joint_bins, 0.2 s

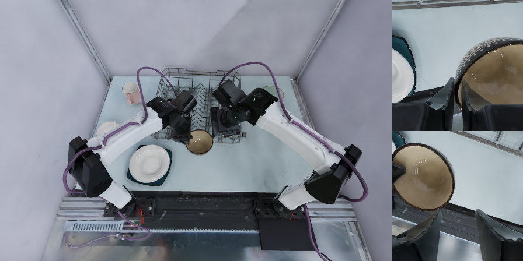R joints 45 89 93 -68 1 34, 228 -58 237, 32 28 -90, 22 -95 -22, 41. L joints -42 92 82 -61 -1 -37, 235 68 171, 25 -21 -95, -11 -98 18, 6. Camera -119 12 855, 51 2 -86, 1 -100 -2

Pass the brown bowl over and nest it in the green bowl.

128 128 128 128 127 128 127 128 128 128 128 128 128 0
